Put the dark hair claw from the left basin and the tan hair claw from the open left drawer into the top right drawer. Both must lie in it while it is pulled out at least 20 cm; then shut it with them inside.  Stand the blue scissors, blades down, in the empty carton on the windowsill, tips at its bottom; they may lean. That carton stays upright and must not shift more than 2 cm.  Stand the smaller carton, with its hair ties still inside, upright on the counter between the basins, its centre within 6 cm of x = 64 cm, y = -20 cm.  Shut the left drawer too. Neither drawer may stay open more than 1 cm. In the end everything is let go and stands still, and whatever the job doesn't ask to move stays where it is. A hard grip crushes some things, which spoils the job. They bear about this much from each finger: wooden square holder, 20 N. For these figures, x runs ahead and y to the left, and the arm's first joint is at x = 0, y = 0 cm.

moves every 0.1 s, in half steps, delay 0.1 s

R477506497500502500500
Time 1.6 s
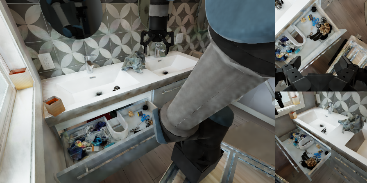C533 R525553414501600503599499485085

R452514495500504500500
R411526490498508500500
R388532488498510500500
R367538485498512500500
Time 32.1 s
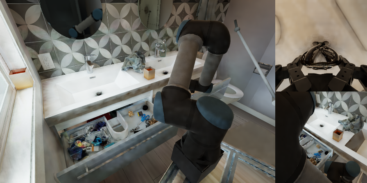C533 R597689495500600500494500400072

R500506498
R500506498
R500506498
hold
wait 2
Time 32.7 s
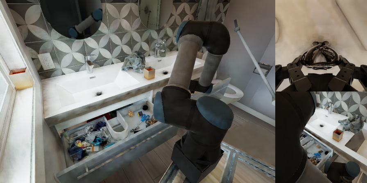C533 R597690494499600500494500400072

hold
R500500500500500500514
R500500500500500500513
R500500500500500500513
R500500500500500500509
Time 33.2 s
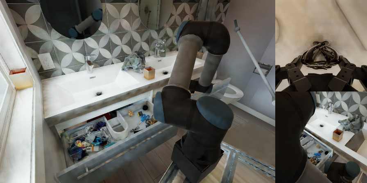C533 R597690494499600500494500400081

hold
hold
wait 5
R500474500
R500448500
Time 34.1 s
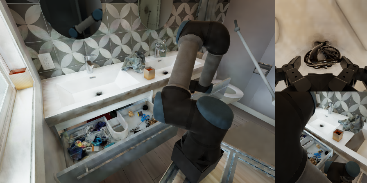C533 R597689494499600500494500400085

R500406500
R500386500
R478374487
R457382475
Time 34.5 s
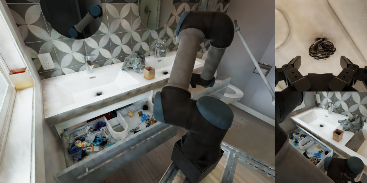C533 R597674494499600500494500400085

R415418453
R389454438
R367484425
R367488427
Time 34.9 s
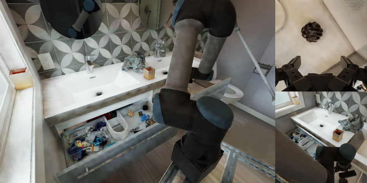C533 R582661485499600500494500400085

R366492429502506501500
R364492432503512503500
R361496435506524509488
R359498437510532514488
